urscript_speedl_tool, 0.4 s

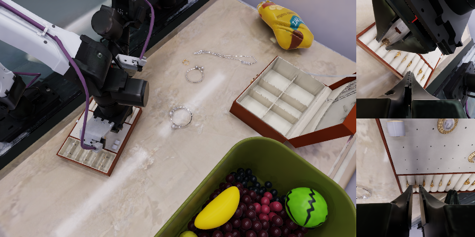R -146 588 315, -1 100 0, -93 -1 36, 11. L -196 582 363, -7 48 -87, -78 -57 -25, 0. Camera 622, 0 89 45, 100 0 0

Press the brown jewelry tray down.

speedl(in_tool([0.000, 0.001, 0.001, -0.02, -0.01, 0.00]), a=5) # right
rq_move(255) # right
speedl(in_tool([0.002, 0.005, 0.000, -0.02, 0.02, -0.02]), a=5) # left
rq_move(255) # left
